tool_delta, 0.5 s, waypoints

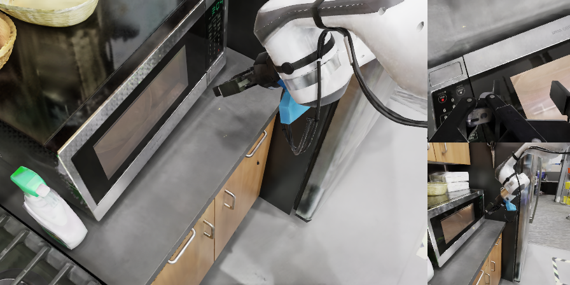R 28 726 594, -66 71 25, -63 -34 -70, 62. Camera 904, 0 85 53, 100 0 0

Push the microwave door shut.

R538491476503504498526
